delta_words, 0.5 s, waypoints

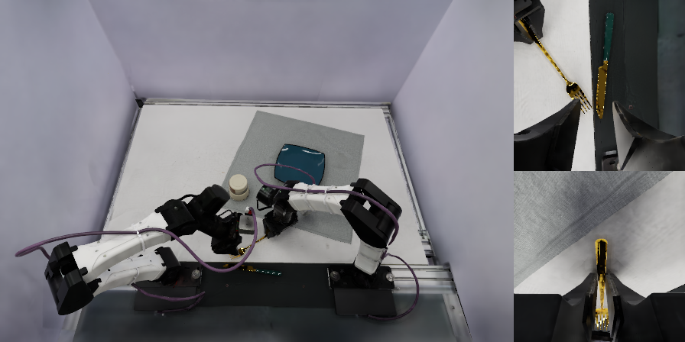R 55 950 323, -4 100 -4, 53 -1 -85, 8. L -50 834 241, 72 68 -17, -3 -21 -98, 33. Camera 962, 1 86 52, 100 -1 0

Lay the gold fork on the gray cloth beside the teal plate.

R right 40 up 72 away 28 tipaway 1 ccw 9 close 8 L right 0 tipaway 0 close 1
